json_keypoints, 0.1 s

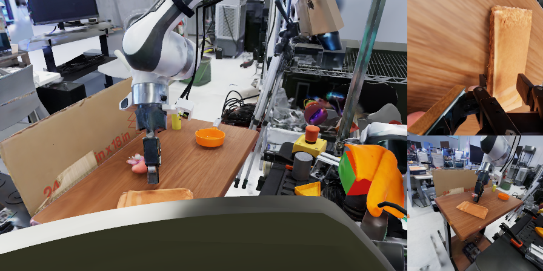R 555 147 41, -30 50 -81, -43 69 58, 42. Camera 195 624 475, 38 -79 -48, -90 -44 0
{"arm": {"points": [591.3, 87.3, 139.0, 568.6, 125.4, 23.3, 542.0, 168.6, 59.5]}}

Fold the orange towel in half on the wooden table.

{"arm": {"points": [590.7, 85.5, 192.6, 568.9, 121.3, 74.9, 539.3, 169.6, 115.8]}}
